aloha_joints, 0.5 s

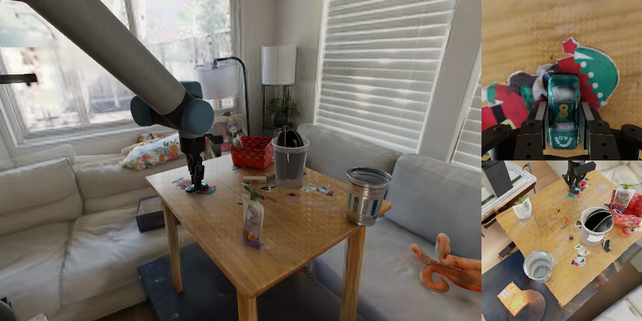R joints -177 -66 112 -136 -90 23, 538 162 26, -1 0 -100, -34 -94 0, 24. Camera 138 -461 398, 64 67 -38, 72 -70 -2
[-3.091, -1.144, 1.949, -2.370, -1.570, 0.400, 0.29]

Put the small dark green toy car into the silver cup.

[-3.171, -1.318, 1.912, -2.161, -1.571, 0.016, 0.00]
